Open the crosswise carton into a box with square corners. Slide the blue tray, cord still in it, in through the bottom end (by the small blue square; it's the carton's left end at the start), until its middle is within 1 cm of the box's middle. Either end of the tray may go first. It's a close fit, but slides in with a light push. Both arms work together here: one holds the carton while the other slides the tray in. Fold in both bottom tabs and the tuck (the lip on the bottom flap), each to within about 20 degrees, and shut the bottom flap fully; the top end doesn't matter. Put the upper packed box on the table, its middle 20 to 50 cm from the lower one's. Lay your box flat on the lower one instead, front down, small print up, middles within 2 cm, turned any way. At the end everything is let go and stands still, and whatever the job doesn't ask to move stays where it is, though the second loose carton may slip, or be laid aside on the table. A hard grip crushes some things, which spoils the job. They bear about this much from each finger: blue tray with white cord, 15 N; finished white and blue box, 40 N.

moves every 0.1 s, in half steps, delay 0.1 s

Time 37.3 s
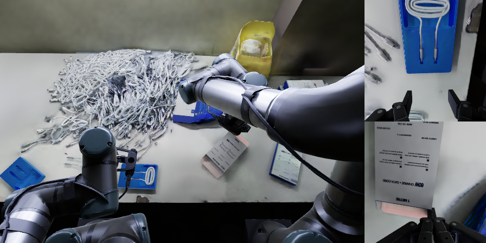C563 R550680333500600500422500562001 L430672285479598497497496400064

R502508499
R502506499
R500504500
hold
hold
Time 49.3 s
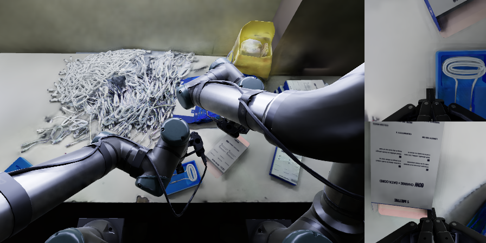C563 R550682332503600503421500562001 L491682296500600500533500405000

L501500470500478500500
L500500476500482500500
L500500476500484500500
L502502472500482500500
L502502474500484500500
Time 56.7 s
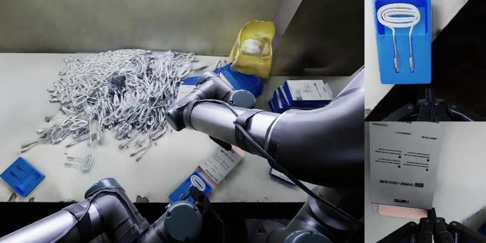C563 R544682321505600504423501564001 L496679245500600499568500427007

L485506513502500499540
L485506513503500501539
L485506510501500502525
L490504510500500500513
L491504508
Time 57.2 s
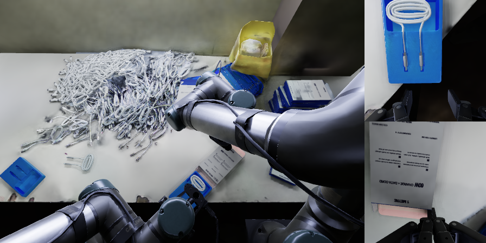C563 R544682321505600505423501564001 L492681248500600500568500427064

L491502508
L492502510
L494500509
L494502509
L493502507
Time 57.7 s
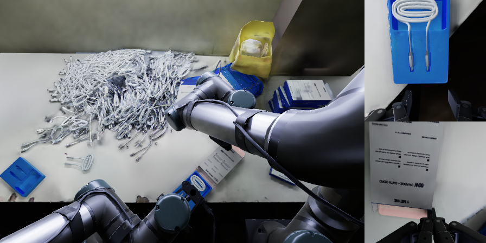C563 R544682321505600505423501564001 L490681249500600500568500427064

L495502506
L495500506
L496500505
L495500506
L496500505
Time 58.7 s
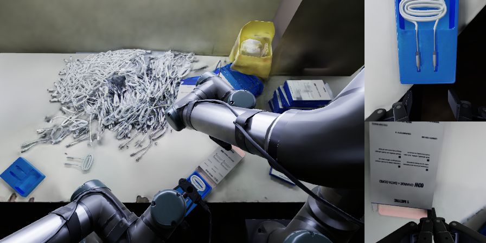C563 R544682321505600505423501564001 L488682251500600500568500427064

L498504504
L498504504
L498504504
hold
hold
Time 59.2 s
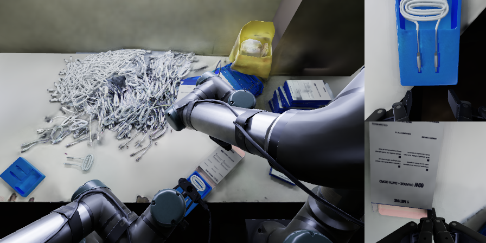C563 R544682321505600505423501564001 L488683252500600500568500427064

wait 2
L505502507
L511506512
L516508516
L517504515
L516500513
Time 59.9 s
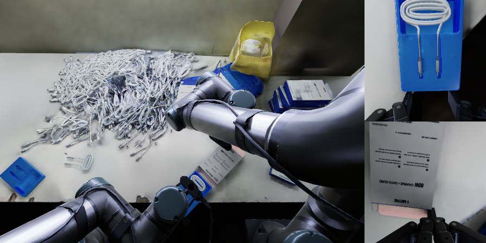C563 R544682321505600505423501564001 L490684254500600500568500427064

L516498513
L515498511
L513498508
L510498508
L510498508
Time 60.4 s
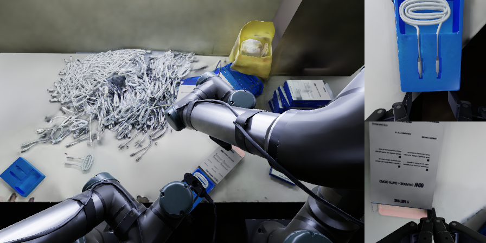C563 R544682321505600505423501564001 L493684256500600500568500427064

L510498508
L509498506
L507498507
L507498507
L509498506
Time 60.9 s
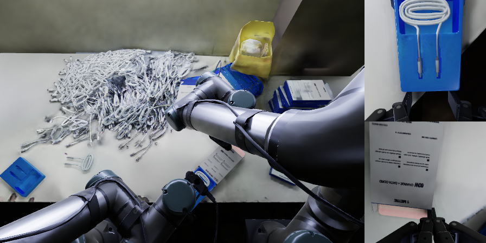C563 R544682321505600505423501564001 L494684258500600500568500427064

L509498506
L509500506
L508500509
L510498508502500499500
L513498513503500498500
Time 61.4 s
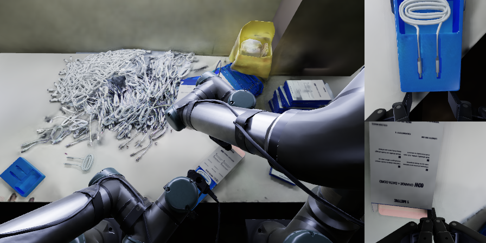C563 R544682321505600505423501564001 L496684259500600500568500427064

L517498515504500495500
L518498516505500494500
L518498516505500494500
L518498516504500495500
L517500515504500495500
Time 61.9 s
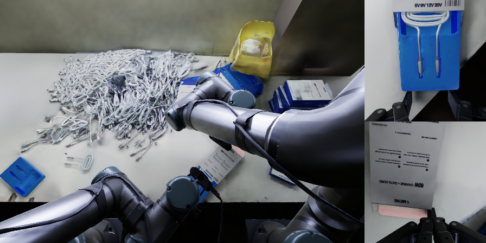C563 R544682321505600505423501564001 L499684262504600503568500427064

L518498516504500495500
L518498516505500497500
L517500515505500497500
L518498516505500494500
L513498513
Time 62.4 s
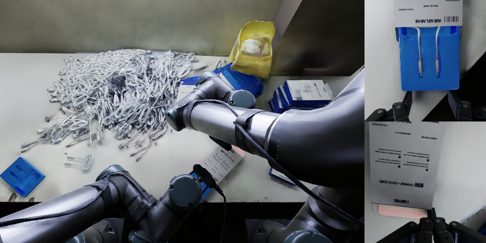C563 R544682321505600505423501564001 L503684266507600507568500427064

L512500511502500496500
L515500511503500498500
L518498516504500495500
L518498516504500495500
L513498513
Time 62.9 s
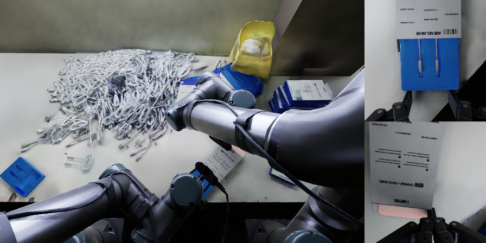C563 R544682321505600505423501564001 L506684269510599510568500427064

L515500511505500497500
L516498513504500495500
L518498516505500494500
L517498515504500495500
L513498513
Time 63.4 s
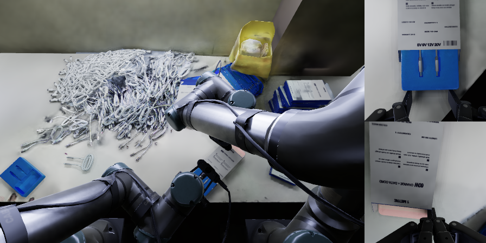C563 R544682321505600505423501564001 L509684271513598512568500427064

L515498511503500498500
L516498513504500495500
L518498516505500494500
L518500516505500494500
L512500511
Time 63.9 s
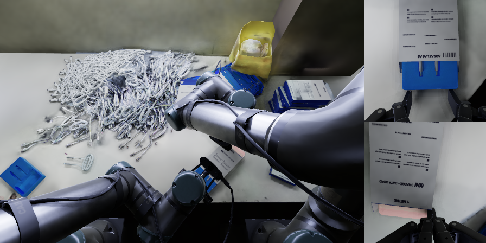C563 R544682321505600505423501564001 L512684275517597516569500427064

L513500513
L516498513502500496500
L517500515
L517498515504500495500
L513498513
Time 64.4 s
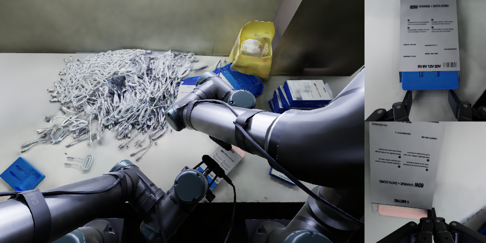C563 R544682321505600505423501564001 L515684277519597518569500427064

L515498511
L516498513
L517500515
L517500515
L513500513
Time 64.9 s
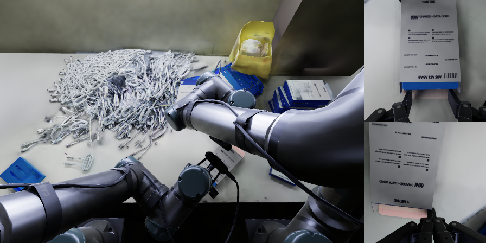C563 R544682321505600505423501564001 L519684280520596519569500427064

L515500511
L513500513
L511500509
L500498500
L494498492
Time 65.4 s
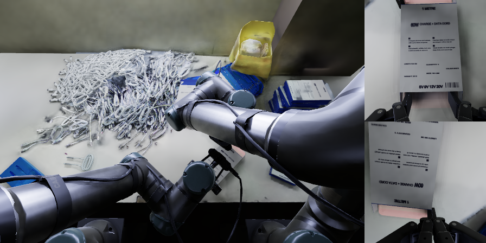C563 R544682321505600505423501564001 L521684283520596519569500427064

L490498490
L490500490498500501500
L492498491
L492498491
L493498493
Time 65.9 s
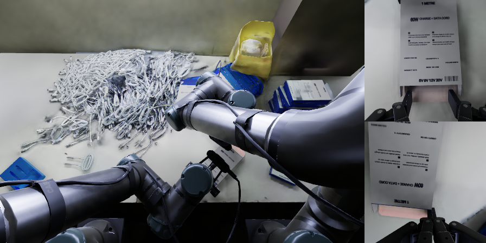C563 R544682321505600505423501564001 L519684281519596518569500427064

L495500493498500501500
L495500493
L497500492
L498498494
L500500493
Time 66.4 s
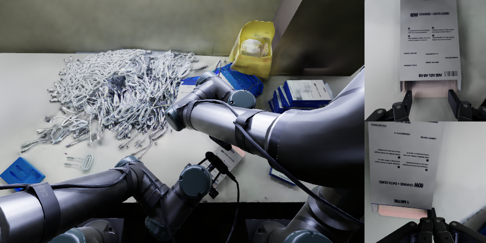C563 R544682321505600505423501564001 L518684279519597517569500427064

L499498496499500503500
L498498494
L499498496
L501498494
L500500493
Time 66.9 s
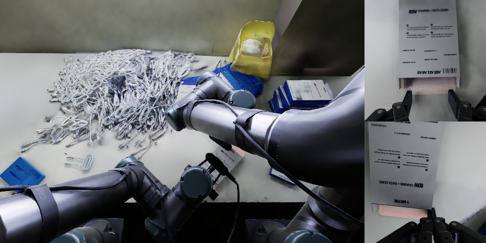C563 R544682321505600505423501564001 L517684278517597517569500427064

L498500494
L498498494
L499498496
L498498494
L499500496
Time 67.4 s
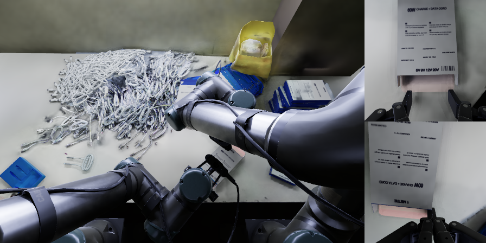C563 R544682321505600505423501564001 L517684277517597517569500427064

hold
hold
hold
L509500492498500501500
L519502485
L527502479497498502500
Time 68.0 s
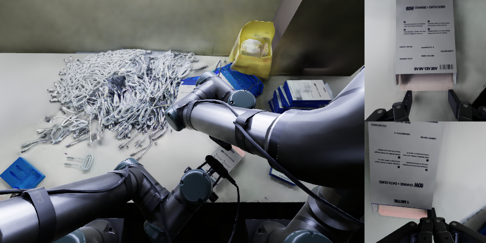C563 R544682321505600505423501564001 L518684276517597517569500427064

L525502480
R500500500502500499500 L525500495
L524502510
L511500519
L496500519
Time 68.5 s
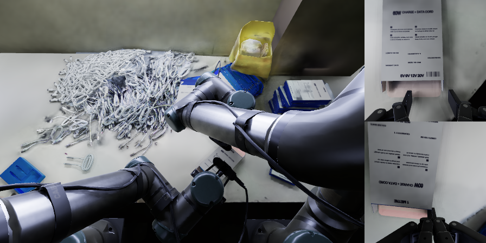C563 R544682321506600505423501564001 L523684275516597516569500428064

R501500502501500497500 L486500519502500499500
L485500517
L490500517
R500502500502500499500 L492498517502500496500
L499500516
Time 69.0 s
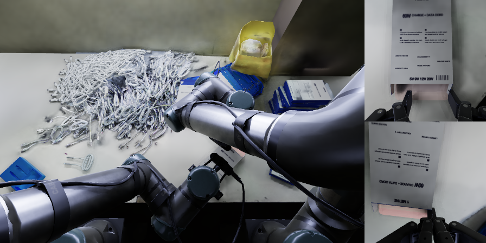C563 R544682322507600506423502564001 L521684279517597517569500428064

L499500516504500495500
L502500513
L502498511504500495500
L494500499498500501500
L487500492495500506500
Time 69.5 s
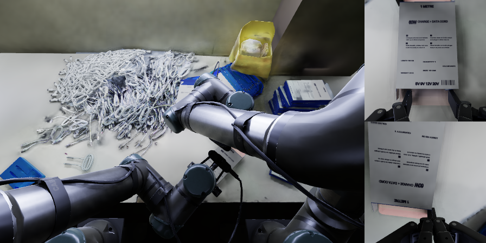C563 R544682322507600506423502564001 L521684281520596519569500428064

L480502485493500507500
L479500487496500505500
L475500495
L473500506
L481500511
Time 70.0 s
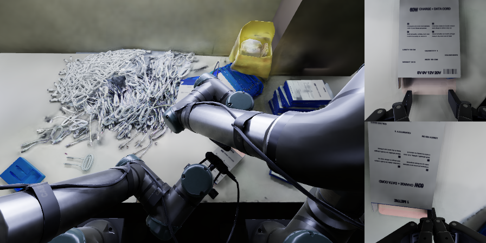C563 R544682322507600506423502564001 L516684279516597516569500428064

L483500514
L484498518
L480498521
L497498521
L512500521
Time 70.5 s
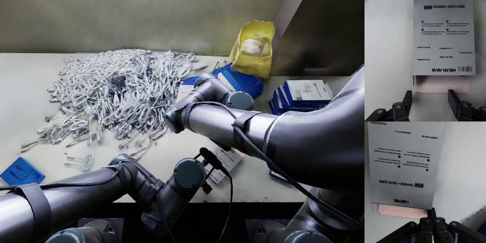C563 R544682322507600506423502564001 L512684283516597516569500428064

R500500500502500499500 L521500510501500497500
L519500496
L519500485
L518500483
R500500500502500499500 L518500488502500499500
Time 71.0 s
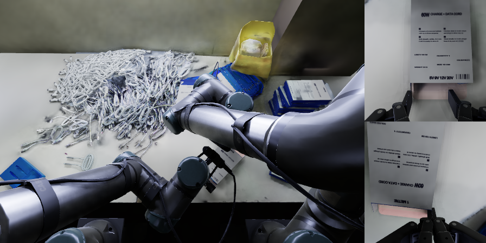C563 R544682321507599507423501564001 L516684283517597516569500428064

L519498492
L518500498505500497500
L517498500505500497500
L517500503505500494500
L516500501504500495500
